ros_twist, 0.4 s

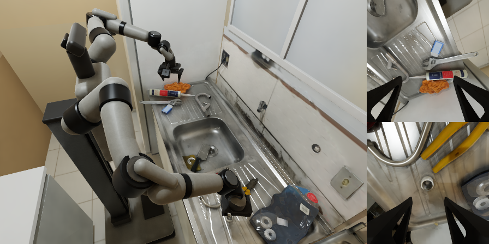R 396 -450 76, 1 0 -100, 94 -34 1, 55. L 354 272 258, 1 0 -100, -87 50 -1, 89. Camera 127 -670 854, 22 68 -70, 95 -30 0

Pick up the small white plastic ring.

right_twist: {linear: {x: 0.004, y: 0.008, z: -0.064}, angular: {x: 0.00, y: 0.00, z: 0.00}}
right_gripper: {position: 0.056}
left_twist: {linear: {x: 0.000, y: 0.000, z: 0.000}, angular: {x: 0.00, y: 0.00, z: 0.00}}
left_gripper: {position: 0.089}
